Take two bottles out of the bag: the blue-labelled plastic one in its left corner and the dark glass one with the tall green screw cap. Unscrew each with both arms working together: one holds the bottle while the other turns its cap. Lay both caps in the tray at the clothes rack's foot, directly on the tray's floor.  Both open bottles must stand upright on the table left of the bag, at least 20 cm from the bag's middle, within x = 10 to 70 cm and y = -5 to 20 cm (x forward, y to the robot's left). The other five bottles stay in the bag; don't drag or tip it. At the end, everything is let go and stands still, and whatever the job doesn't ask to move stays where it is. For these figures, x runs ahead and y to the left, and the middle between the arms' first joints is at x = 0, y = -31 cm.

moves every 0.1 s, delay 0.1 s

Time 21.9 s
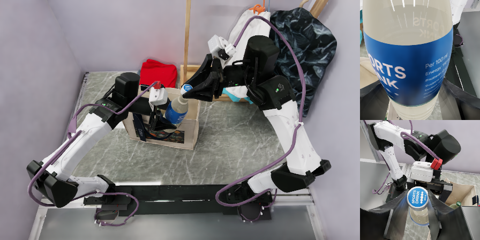C559 R506611339401503486486497599030 L503654340597523492491501400064

R499500502 L500502500
R499501502
R499501502
R499501501
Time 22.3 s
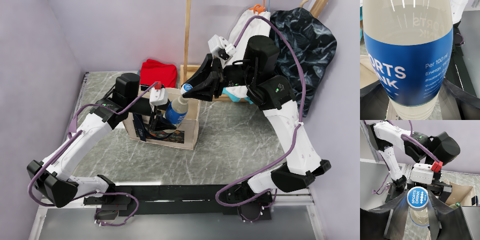C559 R506610340401503487486496599030 L503654340597523492492500400064

R503501509499503499490 L496492506503498496490
R508501516499506499490 L491485513506497493490
R515509535499514496490 L476477529508490490490
R520516549499521493490 L462467540511484487490
R519534560498526487490 L449461547512479486490
R515551567497529481490 L444457548512477486490
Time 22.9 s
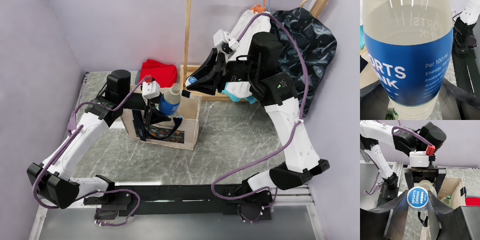C559 R510613352400506502502497600030 L492653354598518512511504401064

R512566569494529477490 L442460548511475487490
R513574570493529474490 L441465550509473488490
R516573570493530475490 L438474549506469490490
R518570570494531476490 L435479548505466491490
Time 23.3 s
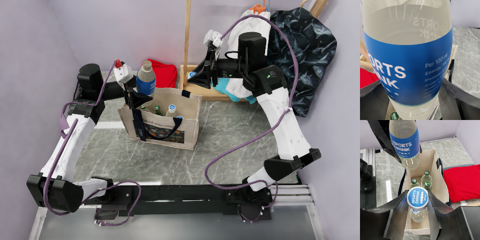C559 R512632372408528527528500596030 L473646370591508541540507409064

R520567570495532478490 L432483547506462493490
R520566572494533480490 L429486546506460494490
R521566572494534482490 L427485545508458494490
R520563572494535485490 L425482544509457495490
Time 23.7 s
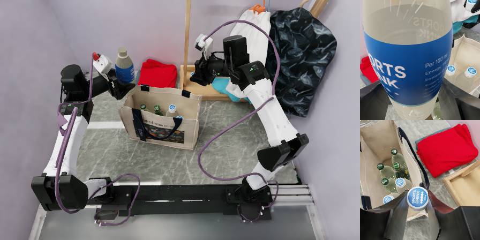C559 R516653393427548548554498584030 L453648383571505570570503429064

R521562570494537488490 L424479545511457495490
R522559568494538490490 L423477545512457496490
R523558567495540493490 L422480546514458496490
R524556566497541495490 L421484546515458496490
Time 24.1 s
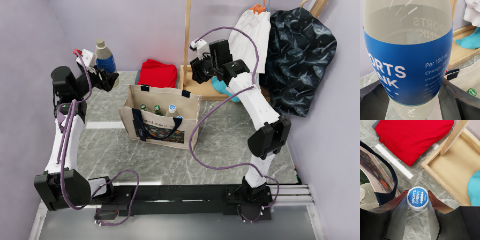C559 R521675412453563562577496563030 L434648395542502591591503458064

R524548567501542498490 L422494542516460497490
R524538569505543500490 L423500538517462498490
R524530572512544503490 L424509533517464499490
R525527574516545505490 L425513531517465500490
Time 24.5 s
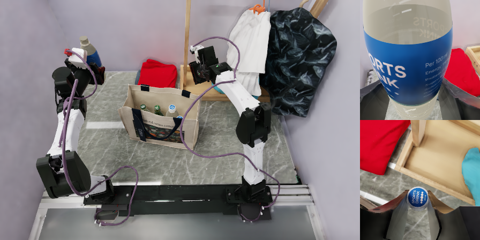C559 R526696430480568571594493533030 L414659408510502599599502490064

R525525574522544507490 L426513529518466500490
R524522575527543509490 L428511528519467501490
R523520571532538509490 L438508524520472502490
R522517567535533509490 L447507521521477503490
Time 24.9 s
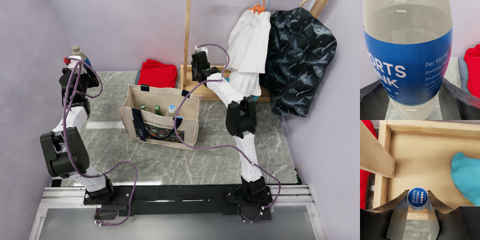C559 R531712449506556582600494497030 L396680418483505598599502517064

R519517558532525507490 L462510514521484504490
R516519550528518506490 L474514510521489504490
R512522538519511504490 L482519506519493504490
R509523528512506502490 L486522505518494504490
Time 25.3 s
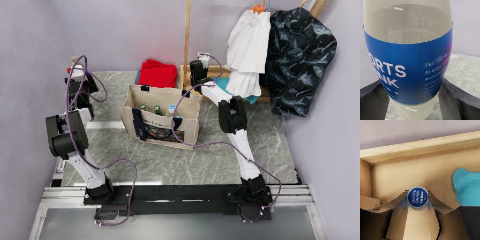C559 R535727462519540590598500479030 L388700421473504596596502527064

R507518517505504500490 L488516504516495503490
R506515510501503499490 L488510502516495503490
R505505506 L489500501515495503490
R505500504 L489493502516495503490
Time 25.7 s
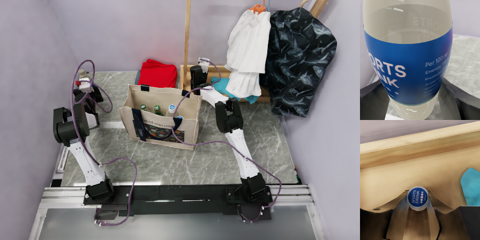C559 R536736466520539590598500478030 L388720422473508596596502527064

R505497502 L490488502515496503490
R505496502 L490487502514496503490
R504496502 L490488502513496503490
R504496502 L490493501511495502490
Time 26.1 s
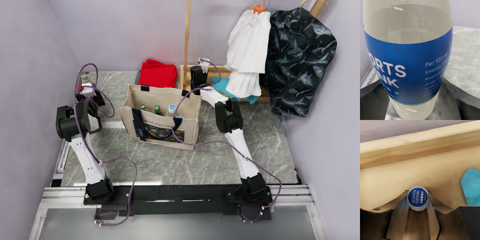C559 R536736466520539590597500478030 L387725422473506596596502527064

R504496502 L491499500507495501490
R503496502 L491506499503496499490
R503496501 L492506499501496499490
R503498501 L492506499501496499490
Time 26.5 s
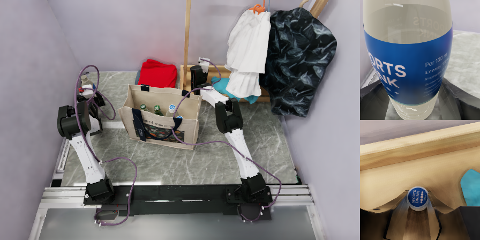C559 R537735466521538590597501477030 L387725422473501596596502527064

R502501500 L491506499500496499490
L491506499500496498490
L492506499500496498490
L492506499500496498490
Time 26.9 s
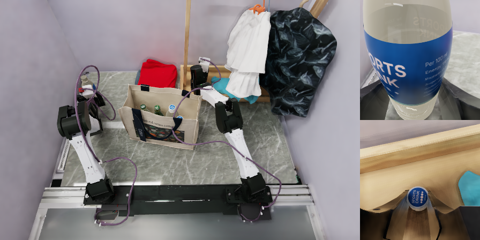C559 R537735467522538590597500476030 L387725422472500596596502528064

L492505499500496499490
L493505499499497499490
L494506498498497499490
L495505498498497499490
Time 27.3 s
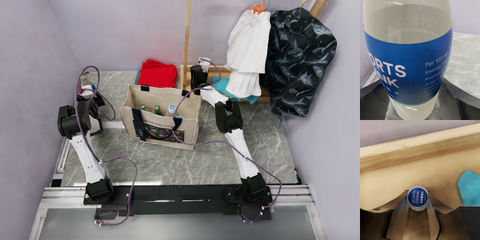C559 R537735466523538590597500476030 L386725422472499596596501528064

L496505498498498500490
L497505498498498500490
L497505498
L498505498
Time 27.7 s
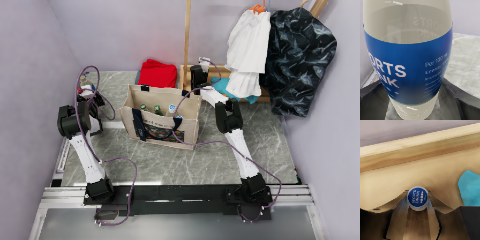C559 R537735466523538590597500476030 L386725422470499595595500530064

L498505498
L499505499
L499505499
L499505499
L500505499
L500504499
L500504499
L500504499
L500504499
L500504499
R500499500499500501515 L500504499498500500524
R500500500499500500515 L500504499498500500524
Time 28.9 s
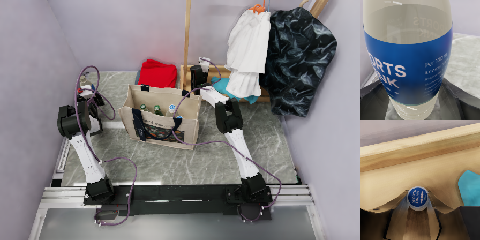C559 R537735466523538590597499476030 L386725422470499595595500530064

R500497501501500501514 L500504499498500500523
R500495502503501501500 L504498501
R500487504506501502500 L510489502504504499500
R500477506510502502500 L511486501504504499500
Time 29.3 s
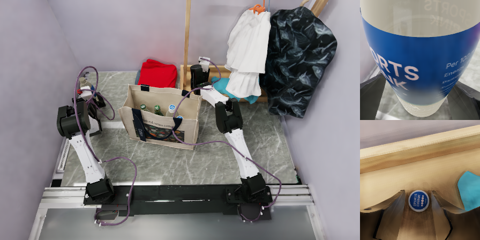C559 R537734467522538590597500476043 L383729421466505594594502534087

R500468503510501500500 L512481494503503499500
R502462499509501498500 L514475486502503499500
R498457492505499498500 L518466478500503498500
R493443490504496499500 L519454475501504498500
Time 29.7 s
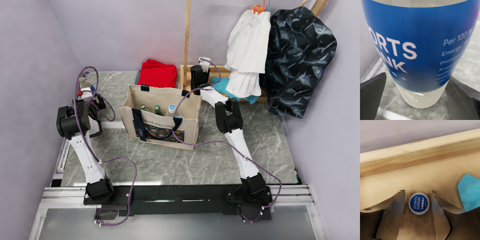C559 R538735466523536591597498476043 L385730416466510594594502533087

R484430485499493504500 L522445473502506499500
R478428477493490508500 L525446472501508498500
R471433463487486511500 L530446468499510498500
R466440451483482513500 L533443466498513497500
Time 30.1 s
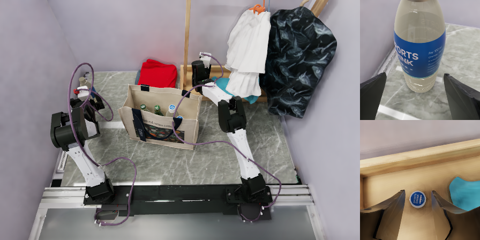C559 R536720463517540590598500481043 L389714408469509594595502531087

R456425448495476516500 L535438463498514497500
R447410447508472519500 L536436461498515497500
R443409441515468519500 L535441459496515497500
R441405440520466519500 L535450457493515497500
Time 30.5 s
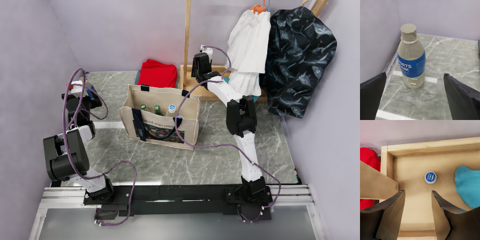C559 R528703448494546589599511501043 L396689397478505597597502522087

R442420433515463515500 L537456456491517496500
R445436426508462510500 L539454458491519496500
R443442426506460506500 L543451457493523496500
R441445426506459504500 L547453455494526497500
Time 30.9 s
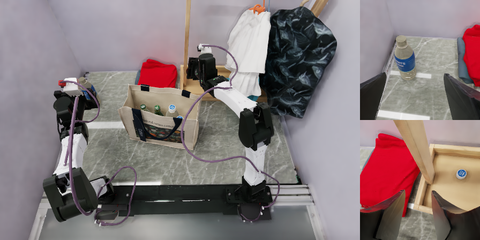C559 R515684430462535585592521532043 L404672384489509599599502510087

R441452425505458500500 L552462450494531497500
R443458423504457496500 L555467447495534497500
R446467423503458492500 L556469445496535497500
R449469424504459490500 L558467444497536497500
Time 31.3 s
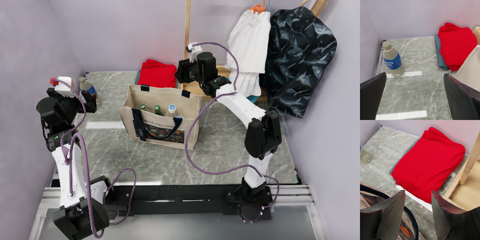C559 R499673412434534567575519564043 L414658370512511599599502488087

R455473426504460488500 L557465445498535497500
R461478426504462486500 L555464445498534497500
R470490432502466483500 L545472454498528497500
R477503438500469480500 L537480462497523497500
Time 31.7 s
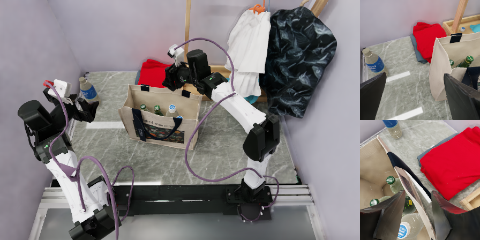C559 R486665395420540544551507586043 L425646356534511593594503465087

R486516451497476481500 L526492475497515497500
R492526463495482481500 L515501486496508498500
R498527474495488486500 L510504493497505497500
R499518481496492491500 L508502495498504498500
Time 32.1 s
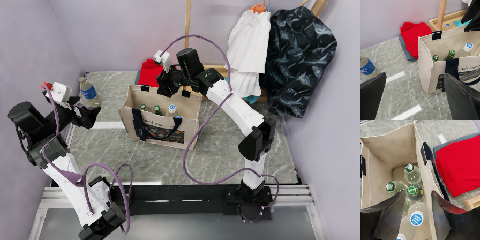C559 R483668385421554530536501593043 L429644350541514590591502458087

R499508485498494496500 L507499496500504498500
R497501488499496499500 L507498497500504498500
R495499489499496500500 L507497497501504499500
R495498489499496501500 L507497497501504499500
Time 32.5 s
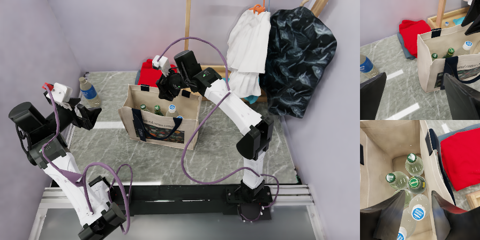C559 R484671384423557528534501594043 L429645350541514590591501458087

R495498490499497501500 L507496497501504499500
R496497493500497501500 L506497497501503499500
R498497495 L504497498
R500497497 L503498499
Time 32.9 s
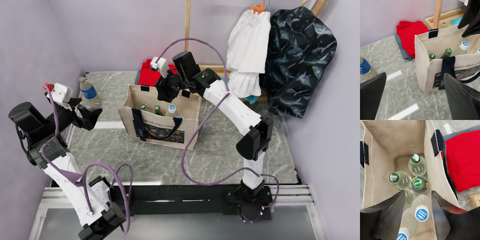C559 R482671382422557525532501595043 L430644350544514589590501456087

R501498498 L502498499
R501498499
R501498499
R501498500
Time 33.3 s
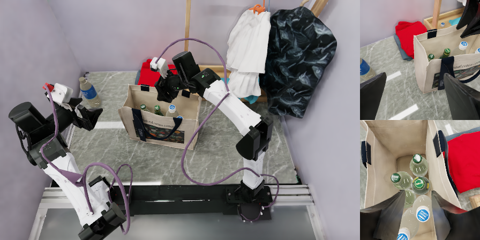C559 R482671381422557525531501595043 L430644350544513589589501455087

R501498500
R501498500
R501498500
R501498500
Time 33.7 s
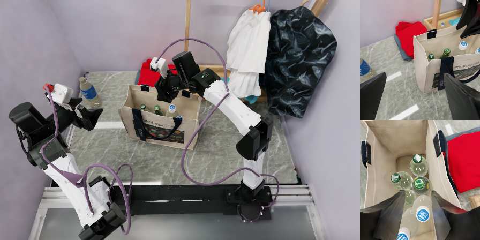C559 R482671381422557525531502595043 L431644349544513589589501455087

R501498500
R501498500
R499500502
R497502504502501501500
R494511505
R491519507502501499500
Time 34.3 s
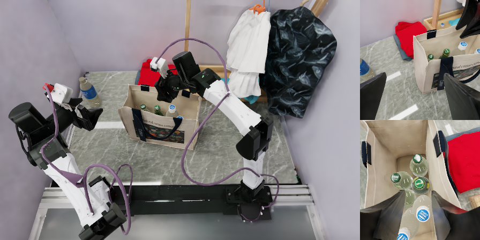C559 R482671381422557525531501595043 L431644349544513589589501455087

R488527507
R485530508502501498500
R485537510501502497500
R486538511501502496500
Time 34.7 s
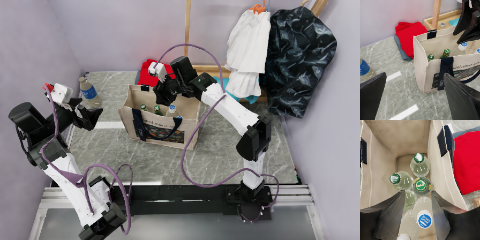C559 R480677380422558524530501595043 L430644349544513589589501455087

R487539513501502497500
R488543513500502497500
R490543512499502497500
R490540511500502497500
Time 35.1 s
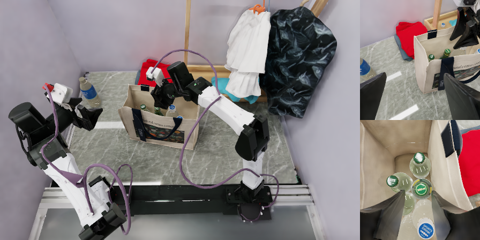C559 R478684381423559524530501595043 L430644349544513589590501456087

R491537510500502497500
R492536508499502497500
R494535507498502497500
R496534506498502496500
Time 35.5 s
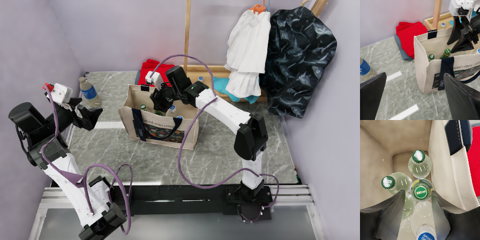C559 R477689381423559524530501595043 L430644349544513589590501456087

R497529506498502496500
R497525506498502496500
R496522506499502497500
R496522506499502497500
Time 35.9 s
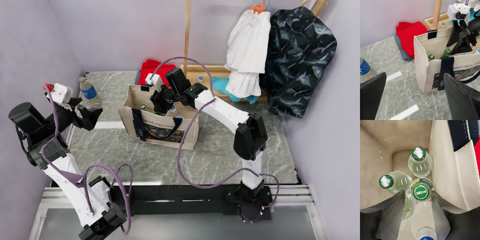C559 R477691381423560523530501595043 L430644349544513589590501456087

R496522506499502497500
R497522506498502497500
R498520505498502497500
R499514504499502498500
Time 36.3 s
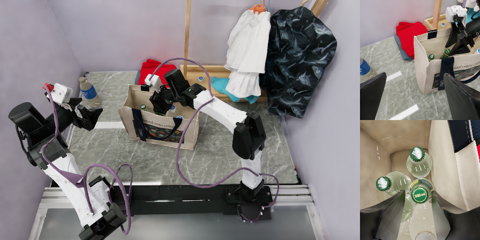C559 R476696382425562523531501595043 L430644349544513589590501456087

R500505502
R499497501
R499495500
R499495499
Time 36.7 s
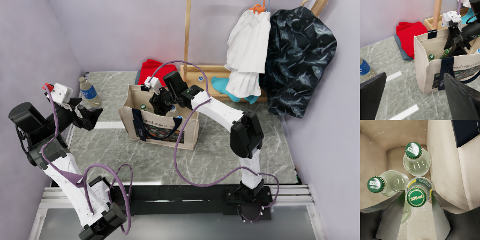C559 R476698383426563524532501595043 L430644349544513589590501456087

R500496499
R501496499
R501496499
R501497499
R501497499
R501497499
R501497499
R501496499
R501495499
R501494499500499500460
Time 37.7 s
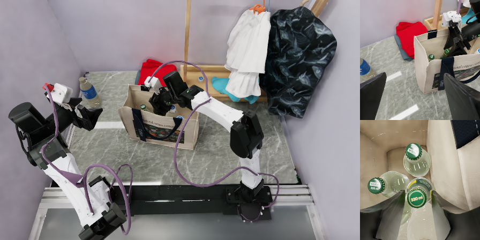C559 R476698383426563524532501595043 L430644349544513589590501456087

R501493498500499500460
R501493498500499500470
R501493499500499500477
R501492498500499500477
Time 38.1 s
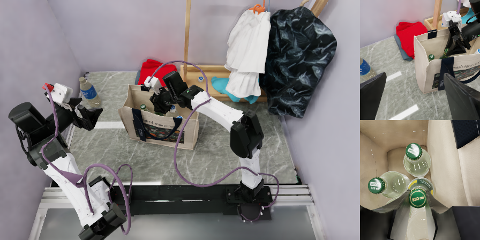C559 R476698383426563524532501595025 L430644349544513589590501456087

R501490498500499500477
R501484499
R501477499
R500467501
R497457502502499503490
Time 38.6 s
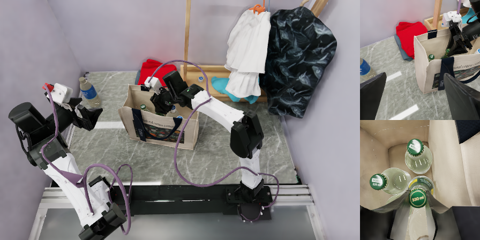C559 R478697381428566523532503595025 L430644349544513589590501456087

R496447503503499505490
R496443504504499507490
R499440503504499509490
R501437503505499510490
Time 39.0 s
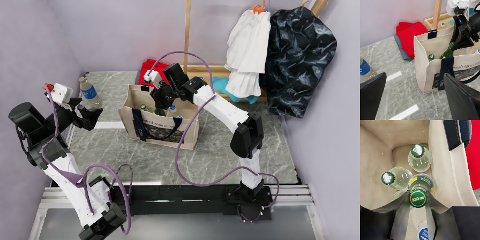C559 R479685381428566523532502595025 L430644349544513589590501456087

R504432501506499513490
R507426500507499516490
R513420499508500519490 L503501500500501500500
R517408497510501522490 L507502499501503500500
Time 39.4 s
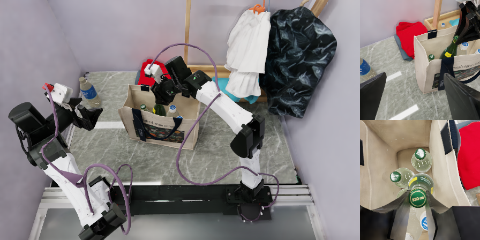C559 R480678380426564522532504595025 L430644349544513589590501456087

R522393492513505525490 L520504497503507502500
R524383488516509527490 L532506496505511503500
R525381485518513526490 L545512495507516503500
R527388484517518523490 L549515496508517502500
